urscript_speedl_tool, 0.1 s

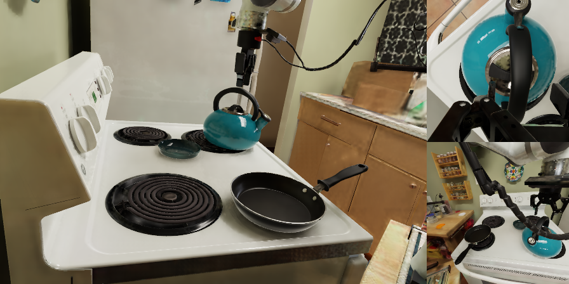R 114 115 958, 2 100 -1, -40 0 -92, 66. Camera 370, 4 33 94, 99 -13 0

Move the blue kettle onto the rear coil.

speedl(in_tool([0.001, 0.001, 0.050, 0.00, 0.00, 0.00]), a=5)
rq_move(64)
